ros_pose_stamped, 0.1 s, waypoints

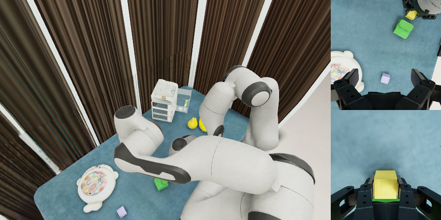R 238 169 31, 3 7 -100, -95 30 0, 31. L 328 331 311, -1 0 -100, -98 -17 1, 85. Camera -43 517 1056, 49 -49 -72, -71 -71 0
right_pose: {position: {x: 0.2384, y: 0.1689, z: 0.0306}, orientation: {x: -0.591, y: 0.806, z: 0.020, w: 0.030}}
right_gripper: {position: 0.0308}
left_pose: {position: {x: 0.3275, y: 0.3306, z: 0.3110}, orientation: {x: 0.766, y: -0.643, z: -0.004, w: 0.001}}
left_gripper: {position: 0.0849}

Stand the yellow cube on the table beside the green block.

right_pose: {position: {x: 0.2383, y: 0.1688, z: 0.0306}, orientation: {x: -0.587, y: 0.808, z: 0.019, w: 0.032}}
right_gripper: {position: 0.0617}
left_pose: {position: {x: 0.3276, y: 0.3301, z: 0.3106}, orientation: {x: 0.767, y: -0.642, z: -0.003, w: -0.001}}
